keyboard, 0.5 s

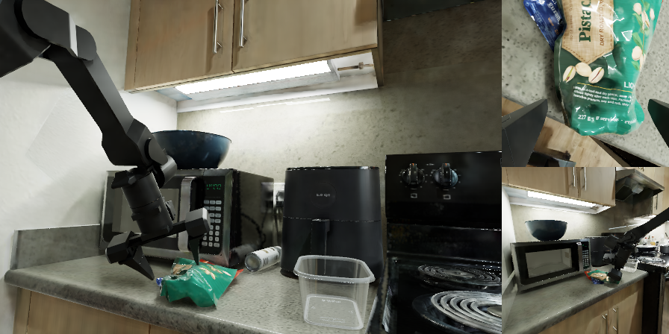R -144 134 597, 30 87 39, 94 -33 2, 86. Camera 200, 0 -11 99, 100 -3 0

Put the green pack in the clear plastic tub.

> d4 f10 w5
